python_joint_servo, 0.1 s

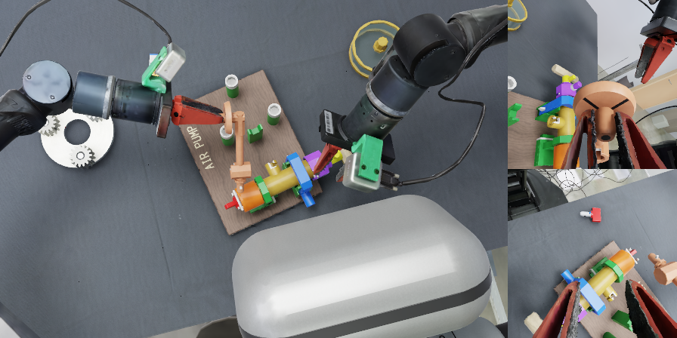R joints 40 139 -50 23 -59 -73, 274 -70 245, -37 52 -77, 48 82 32, 29. L joints -27 139 -86 -64 55 38, 393 75 241, -35 -90 -27, -65 2 76, 14. Camera 166 75 1037, 17 -5 -98, -26 -96 0
right.servo_j([0.702, 2.430, -0.878, 0.396, -1.037, -1.278])
right.gripper.move(0.029)
left.servo_j([-0.471, 2.433, -1.495, -1.121, 0.962, 0.667])
left.gripper.move(0.014)

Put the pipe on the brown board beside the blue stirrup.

right.gripper.move(0.030)
left.servo_j([-0.440, 2.470, -1.620, -1.218, 1.019, 0.567])
left.gripper.move(0.000)
